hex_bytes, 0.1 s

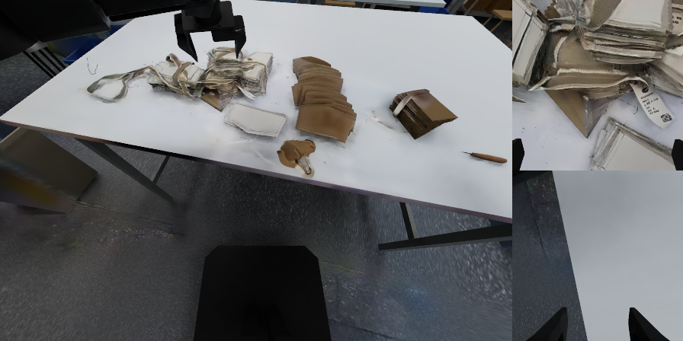R 559 246 115, -1 100 1, 33 0 94, 40. L -102 211 463, -5 94 34, 99 0 16, 100. Base. Camera 354, 0 87 50, 100 0 0

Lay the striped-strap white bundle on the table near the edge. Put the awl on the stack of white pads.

8008008008008008009A28008008008008008000198387E5808
